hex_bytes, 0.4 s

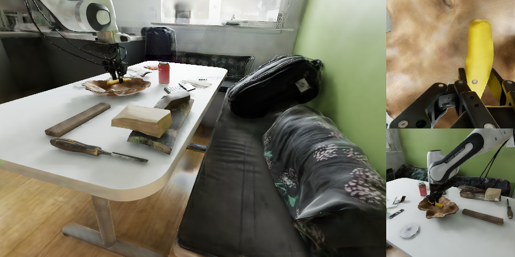R -349 242 910, 4 99 11, -92 -1 39, 33. Camera 302, 3 47 88, 100 -6 0

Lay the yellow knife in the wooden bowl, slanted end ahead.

80B8058A17F87FD7D9FFE
